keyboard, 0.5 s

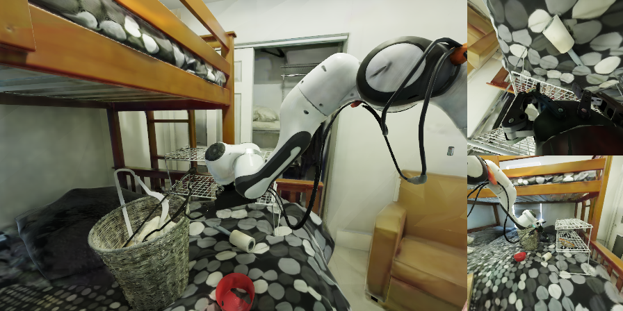R 17 361 761, 21 76 62, -97 24 4, 82. Camera 556, 0 20 98, 100 0 0

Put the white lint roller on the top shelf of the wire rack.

> d3 f42 s11 k13 q16 z5
